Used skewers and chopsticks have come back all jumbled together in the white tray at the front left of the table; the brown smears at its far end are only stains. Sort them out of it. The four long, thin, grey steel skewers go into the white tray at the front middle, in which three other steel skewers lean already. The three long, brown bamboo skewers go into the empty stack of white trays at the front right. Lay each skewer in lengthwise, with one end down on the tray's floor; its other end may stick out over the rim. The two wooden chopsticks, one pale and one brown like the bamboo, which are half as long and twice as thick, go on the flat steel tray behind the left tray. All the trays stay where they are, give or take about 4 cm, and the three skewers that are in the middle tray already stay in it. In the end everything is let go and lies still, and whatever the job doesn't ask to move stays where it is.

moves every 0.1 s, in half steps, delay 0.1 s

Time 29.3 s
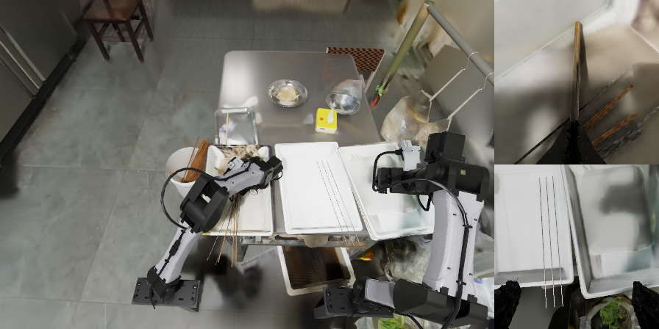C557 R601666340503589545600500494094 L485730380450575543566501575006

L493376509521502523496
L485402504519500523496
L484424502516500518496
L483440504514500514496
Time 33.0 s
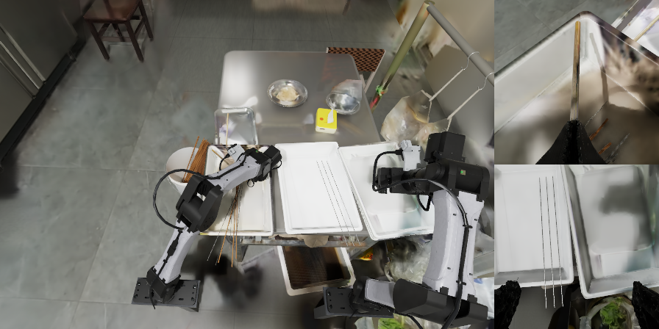C557 R601666340503589545600500494094 L481719392448565555576505565006

L512466603509542495496
L513470597507540495496
L512470603509542495496
L512470607509542493496
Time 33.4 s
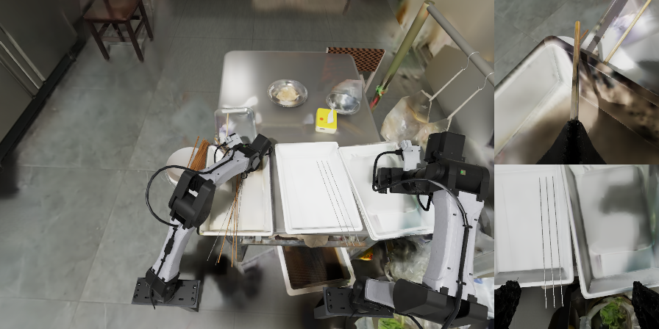C557 R601666340503589545600500494094 L480718405458566563586505552006

L514472601509542493496
L516476603509542495496
L519478610509544495496
L523482610511542493496
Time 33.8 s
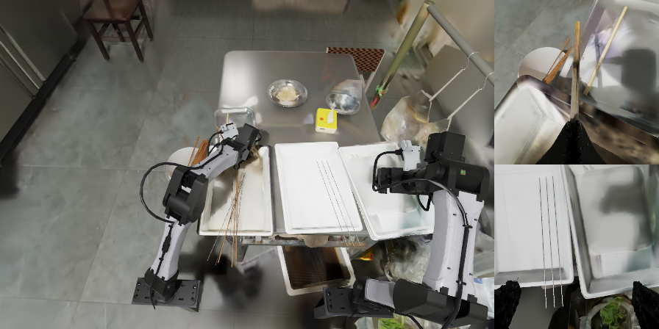C557 R601666340503589545600500494094 L478715417470566569593504536006

L523494612509544495496
L519506610506544497496
L522506606506544497496
L522508606507546495496
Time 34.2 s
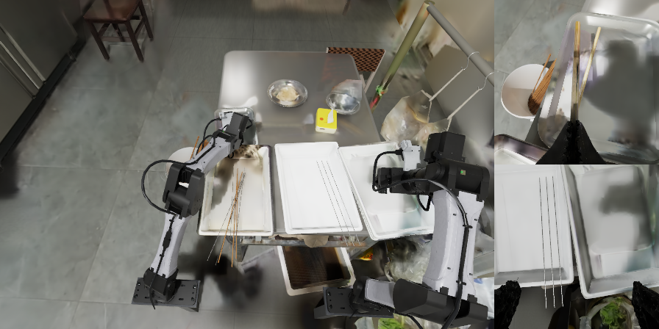C557 R601666340503589545600500494094 L477715432483566573598503520006

L522512606507548495496
L523512582507540495496
L522542558505530497496
L525564538500520498496
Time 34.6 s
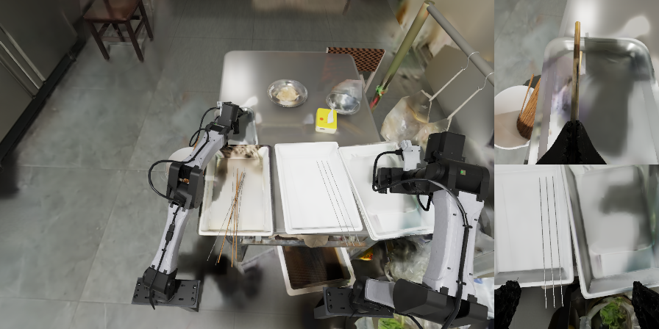C557 R601666340503589545600500494094 L476716445495564577600501505006

L527566538502516498496
L528560534505512497496
L522546527507510495496
L522528527509508493496
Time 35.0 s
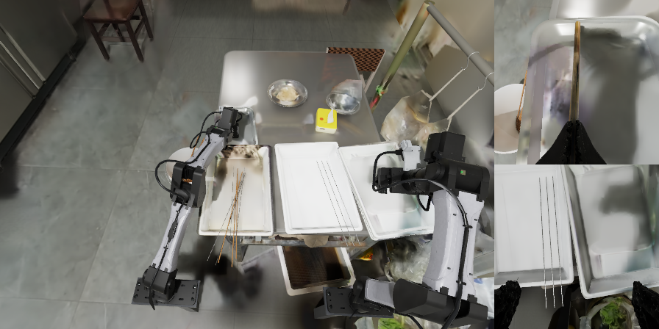C557 R601666340503589545600500494094 L477727446497567574600503501006

L522518529511506491496
L522514529511506491496
L521516527511506493496
L521512525513506492496
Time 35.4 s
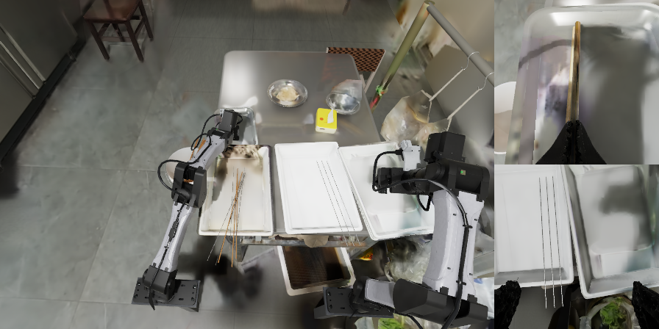C557 R601666340503589545600500494094 L477731447497568574600503501006

L521510525513506492496
L519516525511506491496
L518526519509506493496
L518528517507506495496
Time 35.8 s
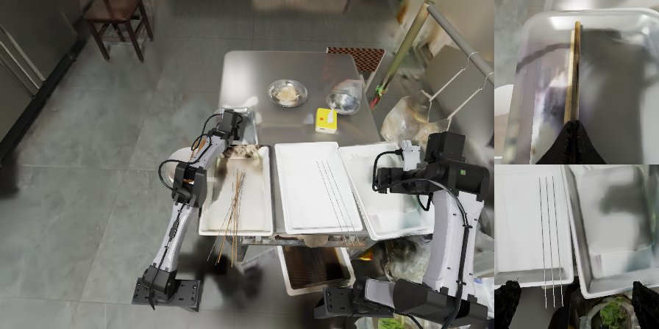C557 R601666340503589545600500494094 L478730448497565576600502501006

L516528514507506495496
L516526514507506495496
L516524516507506495496
L516520516507506495496
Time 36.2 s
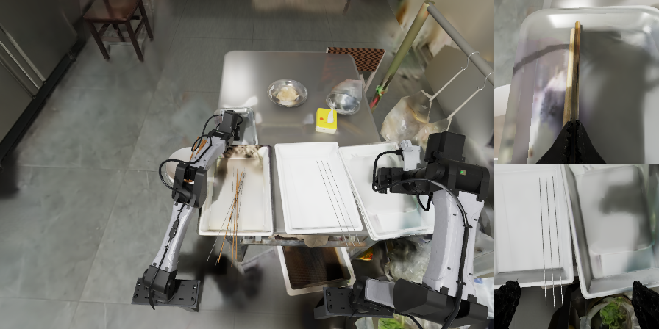C557 R601666340503589545600500494094 L478731448497566575600502501006

L516518516507506495496
L514514514505506495496
L511502512505504497496
L509486511506502497496
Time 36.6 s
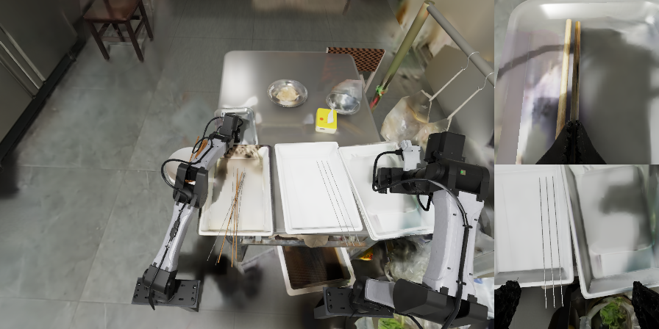C557 R601666340503589545600500494094 L479735449499565576600501500006

L505484507
L501486504
L499490504
L500492502
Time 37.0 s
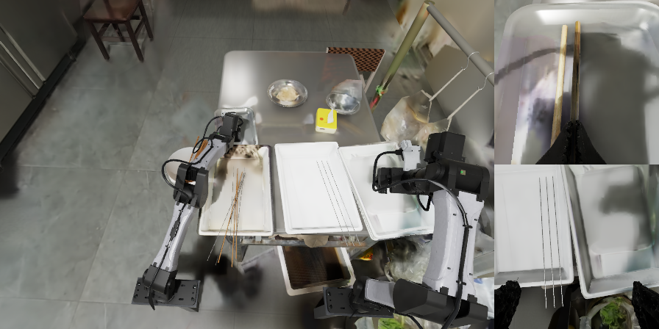C557 R601666340503589545600500494094 L479735450500564577600500499006

L500492500
hold
hold
hold
R500500500500500500460 L498500500500500500514
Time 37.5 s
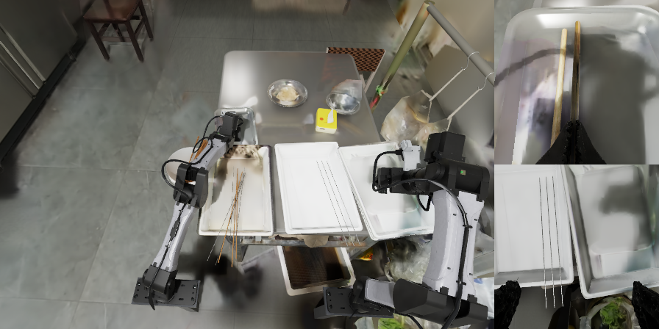C557 R601666340503589545600500494094 L479734450501563577600500499006

R500500500500500500460 L498498500500500500513
R500500500500500500460 L498500498500500500510
R500500500500500500464
R500500500500500500475
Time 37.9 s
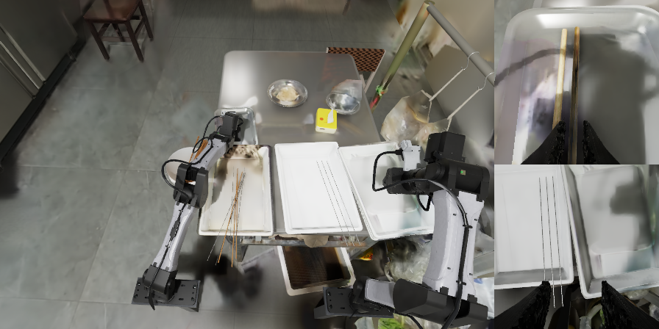C557 R601666340503589545600500494026 L479734450501563578600500499018

R500500500500500500492
hold
L500494500
L502490500
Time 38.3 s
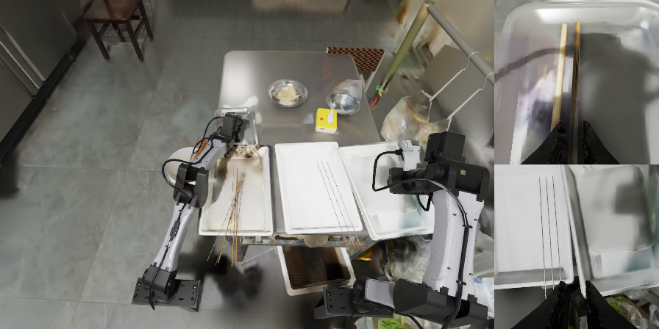C557 R601666340503589545600500494019 L479735450500564577600500499018

R478508495 L501472504504500499500
R457514490500502502500 L501456506506500497500
R433522485 L501434506509500495500
R426518482502508500500 L503412508513500496500
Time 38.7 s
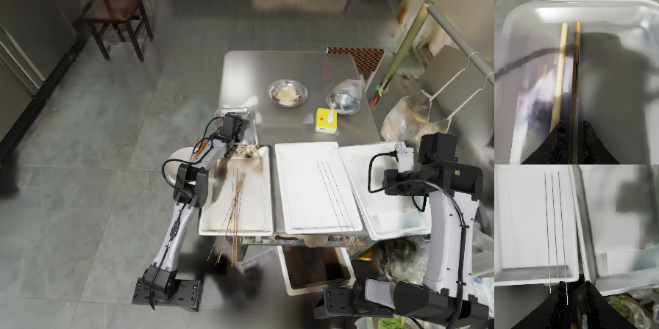C557 R594669338499591542600502498019 L479735450500564577600500499018

R432516483504512499500 L503394508515500494500
R435516485506516499500 L498378498517500494500
R439520488506518501500 L492374485515500492500
R437520489506520501500 L489374476515502492500
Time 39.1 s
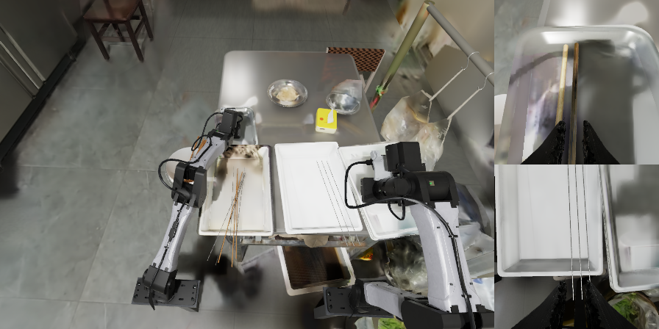C557 R580673334498592540600502500019 L479724449501561579600499499018

R464510497508520499500 L496398487515502494500
R464510497508520499500 L488422472507502493500
R458512496508520499500 L476448452499502496500
R439518490508516501500 L465462429490502497500
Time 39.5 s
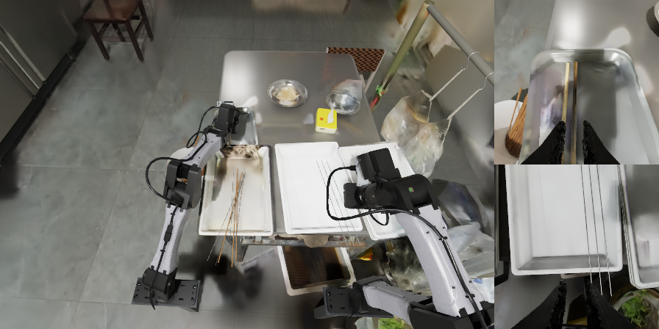C557 R568677331498592539600503498019 L477715441504561579600497497018

R460512497508516501500 L472452454497502495500
R462514499508520501500 L472442456499500494500
R456516500508520499500 L469446447497502494500
R436524493506516499500 L464460426491502495500
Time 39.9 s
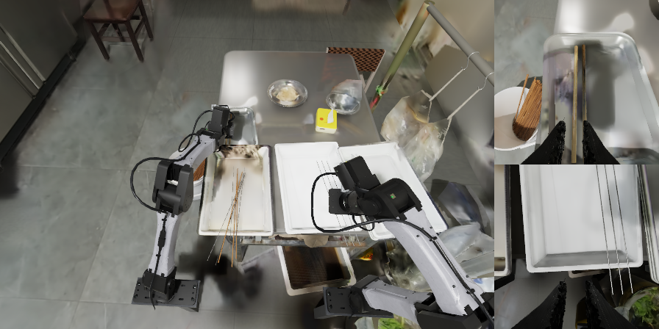C557 R560678329498592540600504496019 L473711434505563577600497497018

R456520500504516499500 L473464448495502495500
R459522504504518499500 L473462446493502495500
R451522501504518499500 L471470435488502496500
R434528497504514499500 L463478416484502496500
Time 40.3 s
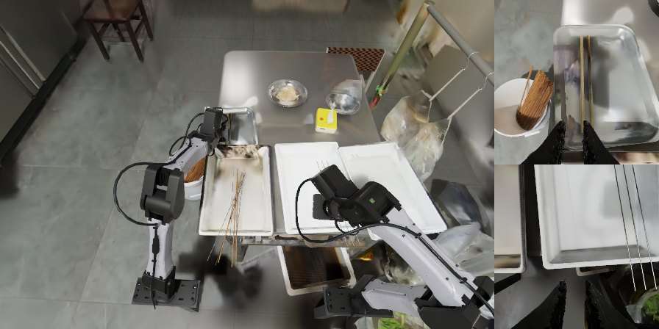C557 R550682327498592539600505493019 L469706425507565575600495496018

R452522499504512499500 L471478435488502496500
R453518504506516501500 L471476435488502496500
R449518501508516501500 L469480429484502498500
R432524497508514499500 L462486412480502499500
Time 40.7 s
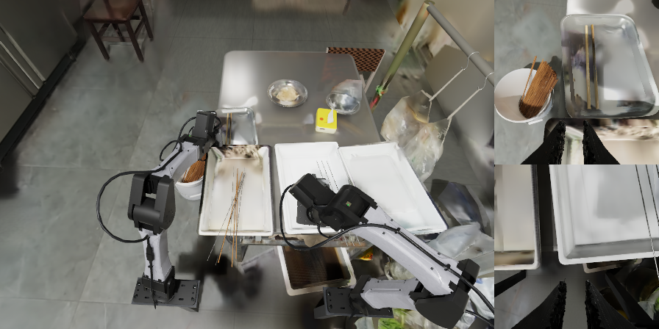C557 R540686324498593537600505491019 L464703415508568572600493495018

R447514503508512499500 L469486431484502500500
R449510507510514501500 L469484429484502500500
R441504506509514505500 L468490423482504500500
R423506502511512506500 L462494406478504499500
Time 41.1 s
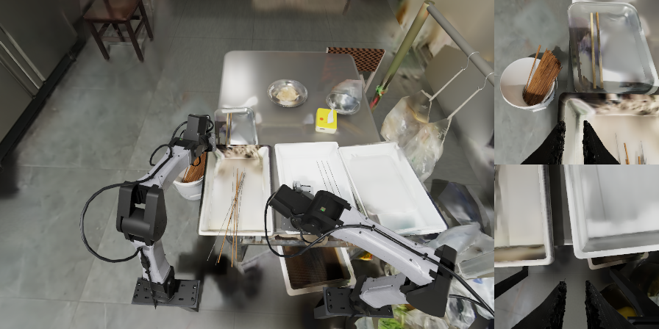C557 R531691322500593536599504489019 L459699406509572569600492495018

R441504504510510503500 L470494427482504500500
R443506504510512503500 L472490425482504498500
R437506503510512503500 L471494419480506499500
R421510499510510503500 L463498402476506499500
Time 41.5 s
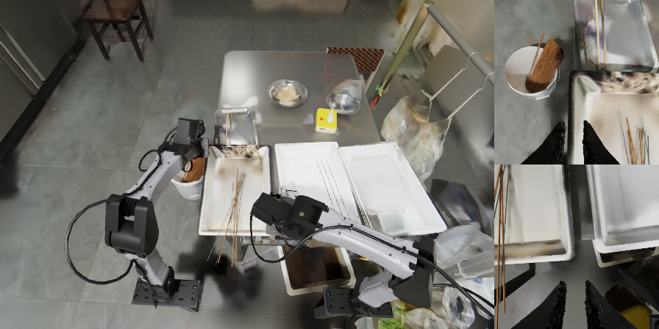C557 R520694320499593536599505488019 L455697396511575565599490495018

R441506502510508503500 L472496424480504499500
R443508502510510503500 L474494422480504499500
R439506502510510503500 L473498414478504499500
R419512499508510503500 L465500398474504498500
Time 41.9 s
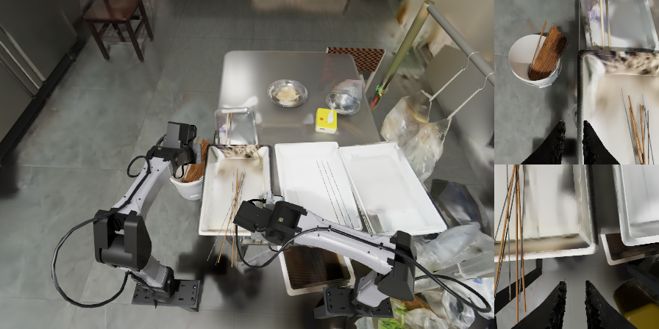C557 R510697318498593536599507486019 L450694386512579561599490494018

R441512500508508501500 L471498417478504499500
R445512501508508501500 L473498418478506499500
R442510498508510501500 L474504412476506499500
R424514496508508501500 L468504397472506498500
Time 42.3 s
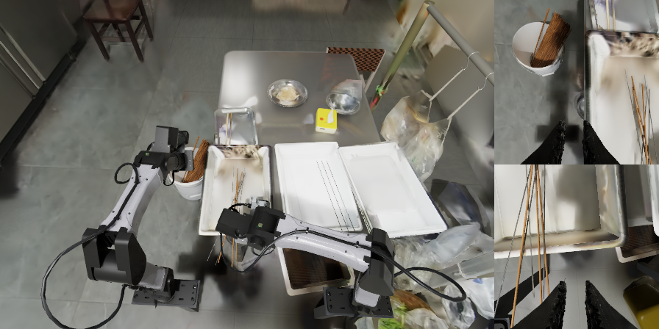C557 R496701316496593536598510485019 L444691375513582555599489494018

R448516497506508497500 L477502414478506499500
R454518496506508497500 L479500414478506497500
R458512498506508497500 L481506415476506497500
R452512497506508497500 L477506414474506496500
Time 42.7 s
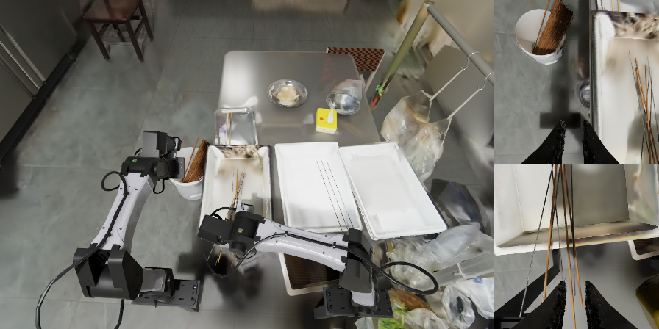C557 R487703314494593536598513483019 L440689367513584552599488494018

R464516495505506493500 L483504419476506497500
R482516496505506491500 L491506432478506497500
R494514497506506489500 L494506439480506497500
R496510497506506489500 L495506445482504498500
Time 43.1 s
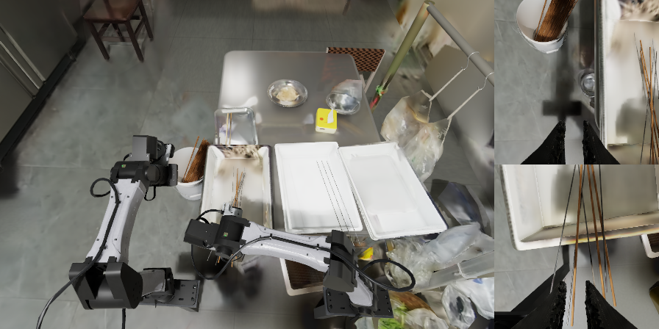C557 R479706313492593536597515482019 L437688360514587547599488493018

R496510499506504489500 L495502451484504496500
R500510500506504489500 L496502453486502496500
R504512499506504487500 L496502455486502496500
R504510501506504487500 L498502455486502496500
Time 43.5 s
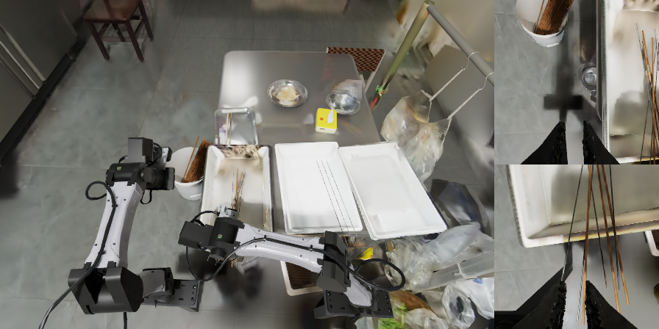C557 R476706312491593536597516481019 L435687356514588545599488493018

R502512498506504487500 L498502455486502496500
R508510501506504487500 L499504462486502496500
R514510502506504487500 L502504468488504496500
R518506502506502487500 L504504472488502496500
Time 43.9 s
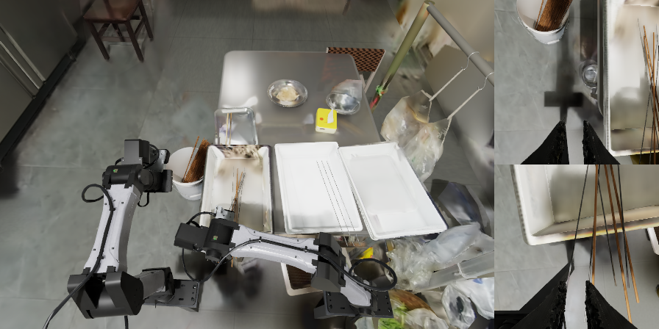C557 R474707312492593535597516481019 L434687354514589544599487493018

R518506504506502487500 L506504475488502496500
R518506504506502487500 L506504475490502497500
R518506504506502487500 L505502476490502497500
R516506502506502489500 L505502480492502497500
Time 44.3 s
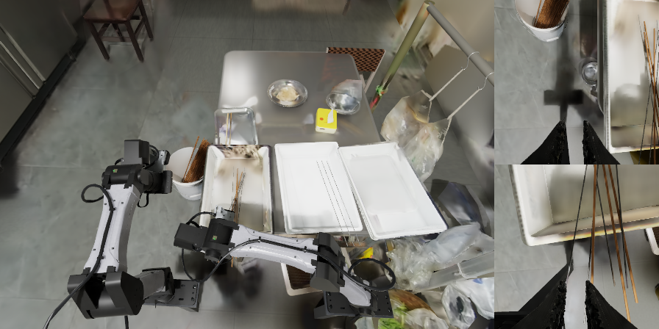C557 R474707312494593536597514481019 L434688352515590542599487492018

R512504502505502493500 L502500486494500497500
R508502501 L501496492
R504500503 L500494498
L500494502
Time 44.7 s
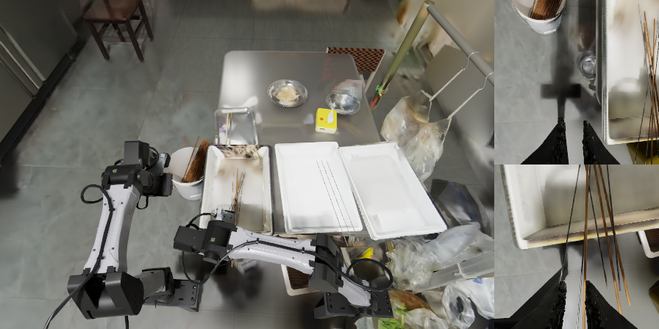C557 R476708312497592538597511480019 L435688350516591538599485493018

L499494504
L499494506
L499494506
L499496504
hold
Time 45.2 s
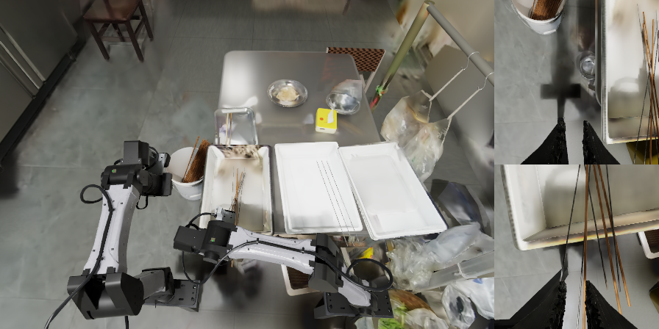C557 R476708312497592539597511480019 L435688350516591539599485492018

hold
hold
hold
hold
hold
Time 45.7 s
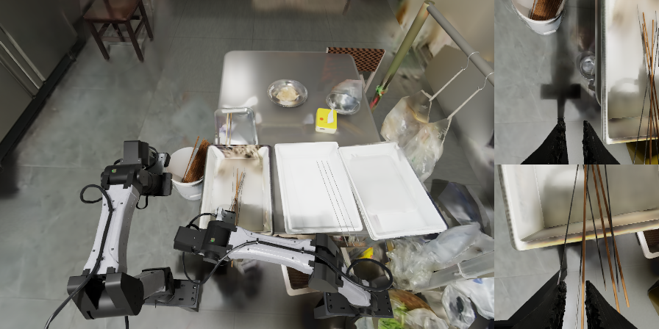C557 R476708312498592538597511480019 L435688350516591539599485492018

hold
R498496500
R499508496498500498500
R499516492
R499522490497500494500
R499522490497500494500
R495524489497498494500
R496528487497498494500
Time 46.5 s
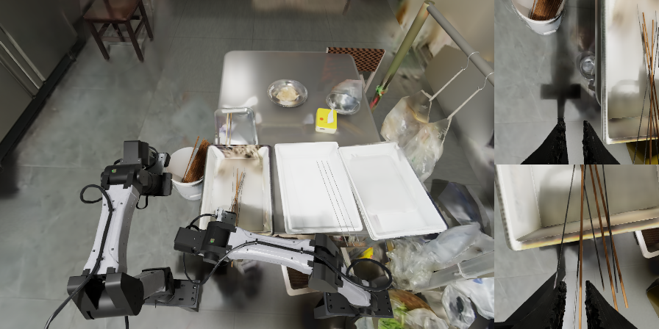C557 R477710312499592538597509480019 L435688350516591539599485492018

R498530486497498492500
R498532486497500492500
R500534486497500492500
R499530490497500492500
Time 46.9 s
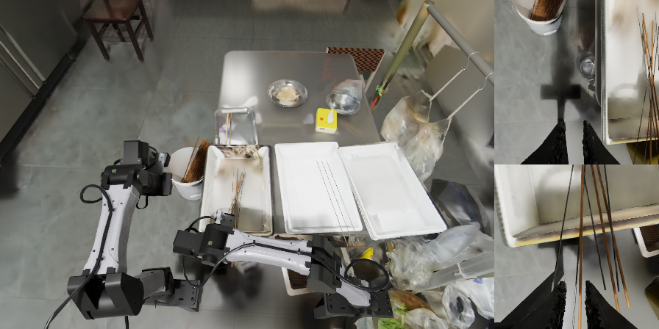C557 R476712311501593538598508480019 L435688350516590540599485492018

R501524492497500494500
R501520494497500494500
R501518494497500494500
R501518494497498494500
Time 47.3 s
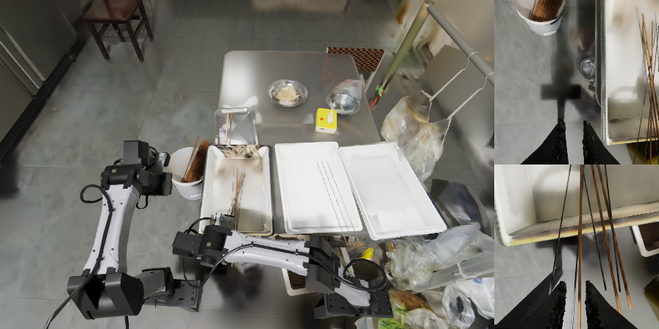C557 R476713310501593538598507480019 L435687350516590540599485492018

R501516494
R501510494
R501504494
R499498494
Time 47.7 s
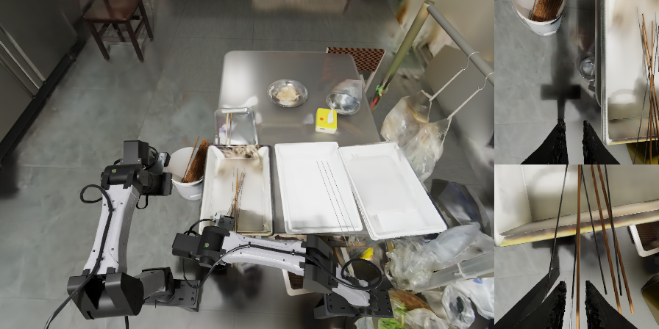C557 R477715310504593537598504480019 L435687351516590540599485492018

R499496496
R498496498
R498496498
hold
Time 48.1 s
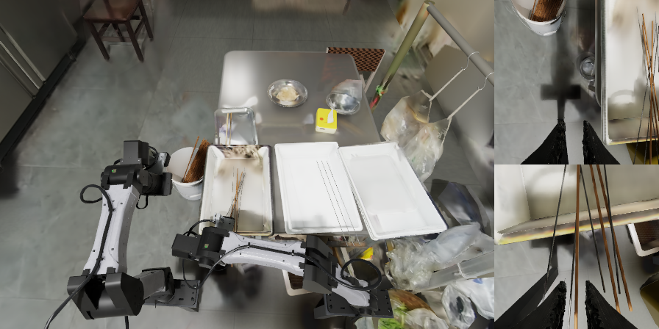C557 R477715310504593537598504480019 L435687351516590540599485492018

hold
hold
hold
R500508500
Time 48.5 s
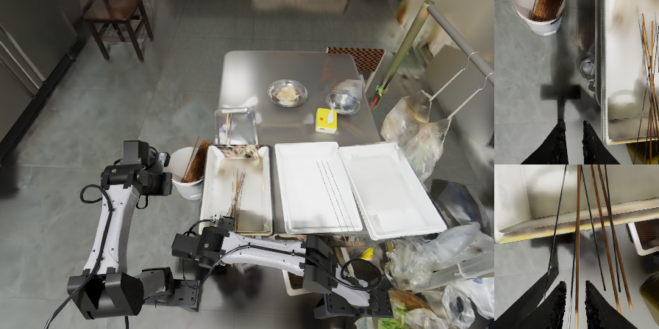C557 R476715310504593536598504480019 L435687351516590540599485492018

R500516500500500498500
R500522500501500496500
R500528500499500494500
R502530500499500494500
R500528500
R500524500501500496500
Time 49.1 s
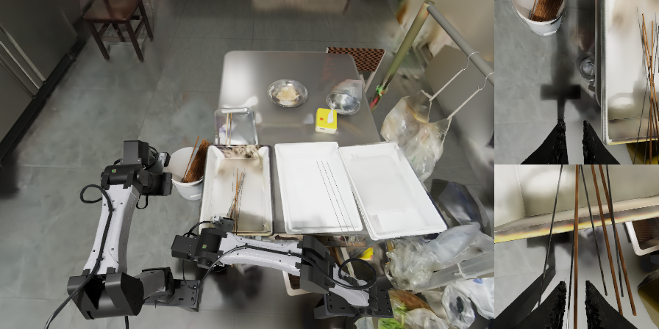C557 R477718310506593536598501480019 L435687351516590540599485493018

R500524500
R500522502
R500518502
R500514502
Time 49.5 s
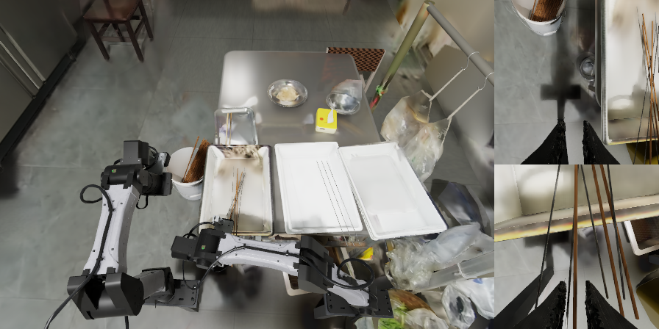C557 R477719309507593535598500480019 L435687351516590540599485493018

R500514502
R500514502
R500514502
R500514502
R498512502
R498506502
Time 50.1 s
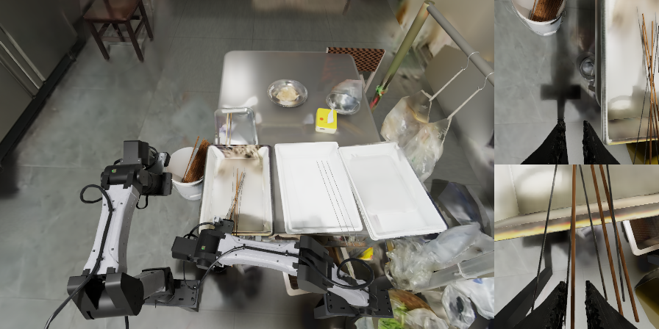C557 R477721309508593535598499480019 L435687350516590540599485493018

R498502502
hold
hold
hold
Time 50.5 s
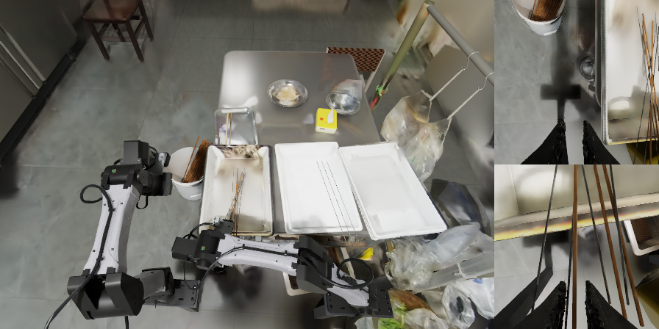C557 R477721309507593535598500480019 L435688350516590540599485493018

hold
hold
R500498502500500498481
R500498502500500498481
hold
